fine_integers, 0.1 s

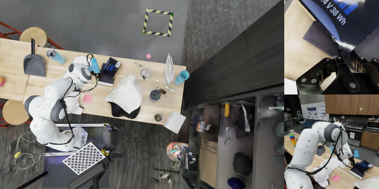R 570 -224 44, 14 -41 -90, -96 -29 -2, 23. Camera 158 -611 1397, 14 0 -99, -4 -100 -1
56968,-22438,4445,22750,-16993,5316,2318

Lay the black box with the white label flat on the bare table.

57399,-23018,4345,22562,-16978,5221,2361
